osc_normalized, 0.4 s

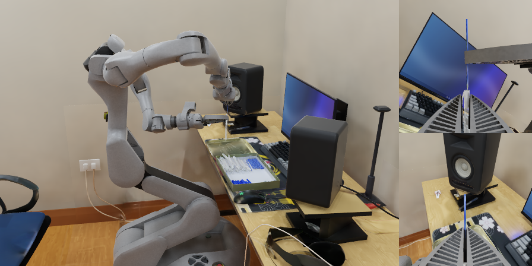R 506 154 260, 28 75 -60, 94 -35 0, 1. L 491 126 193, 96 -27 11, -28 -77 57, 11. Camera 108 -1759 819, 13 93 -34, 99 -13 0

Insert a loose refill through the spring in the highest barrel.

[-0.008, -0.011, -0.017, 0.000, 0.000, 0.000, 1.00, 0.000, 0.000, 0.000, 0.000, 0.000, 0.000, 1.00]
